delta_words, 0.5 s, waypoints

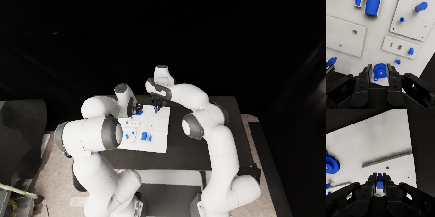R -41 1092 765, -11 95 -29, 91 -2 -41, 11. L -186 1051 704, 10 98 19, -97 14 -18, 28. Camera 1202, 0 82 57, 100 0 0

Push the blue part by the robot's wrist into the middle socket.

R left 18 up 4 near 18 cw 5 tipleft 2 close 11 L right 48 up 11 near 9 tipaway 10 cw 22 tipleft 2 close 1
